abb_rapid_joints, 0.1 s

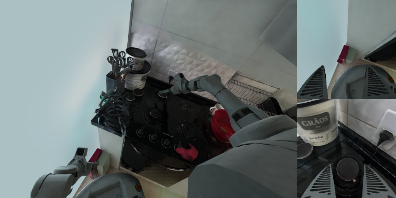R joints -43 -61 -4 -79 44 -45 24, 616 -531 70, 64 10 -76, 15 -99 0, 91. L joints 74 4 19 -107 5 58 -1, 349 80 -183, 40 -14 -90, -34 -94 0, 119. Base. Head -26 48. Camera 60 -1 662, 59 -42 -69, -38 -90 22
T_ROB_R: MoveAbsJ [-42.8,-61.4,-4.1,-78.7,43.7,-45.3,23.7], vmax, fine, tool0;
T_ROB_R: g_MoveTo 90.8;
T_ROB_L: MoveAbsJ [73.6,3.7,19.1,-106.7,5.1,57.9,-0.8], vmax, fine, tool0;
T_ROB_L: g_MoveTo 119.0;
Set_base [0.0,0.0,0.0];
Set_head [-25.8,47.9];

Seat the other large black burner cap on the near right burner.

T_ROB_R: MoveAbsJ [-43.3,-61.7,-3.7,-79.2,43.9,-45.5,23.6], vmax, fine, tool0;
T_ROB_R: g_MoveTo 91.6;
T_ROB_L: g_MoveTo 118.9;
Set_base [-0.1,0.0,0.0];
